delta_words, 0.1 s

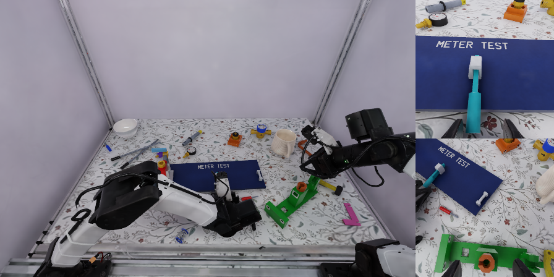R 302 455 418, -44 74 51, 76 0 65, 48. L 43 628 433, -1 42 91, 100 -4 3, 38. Camera 660, -1 64 77, 100 2 0

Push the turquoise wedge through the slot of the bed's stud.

R right 0 tipaway 0 open 1 L left 7 down 7 away 8 tipaway 2 ccw 1 tipleft 1 open 1
